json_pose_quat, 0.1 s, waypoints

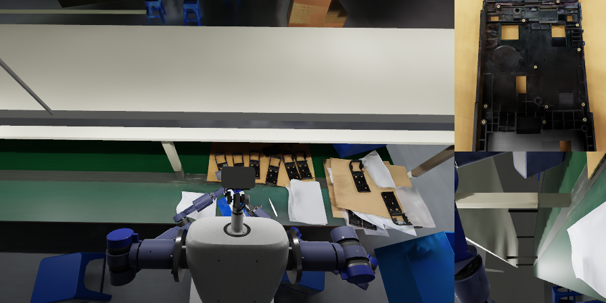R 300 -74 160, 67 74 -2, -1 -2 -100, 81. L 571 50 49, 51 15 -85, 28 -96 0, 82. Camera -94 32 1398, 52 0 -85, 1 -100 0
{"right": {"position": [0.300, -0.074, 0.160], "rotation": [0.654, -0.666, 0.255, -0.252], "gripper": 0.081}, "left": {"position": [0.571, 0.050, 0.049], "rotation": [0.041, -0.951, -0.136, -0.275], "gripper": 0.082}}

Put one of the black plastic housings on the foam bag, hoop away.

{"right": {"rotation": [0.653, -0.667, 0.256, -0.252], "gripper": 0.082}, "left": {"position": [0.572, 0.051, 0.045], "rotation": [0.041, -0.951, -0.137, -0.274]}}
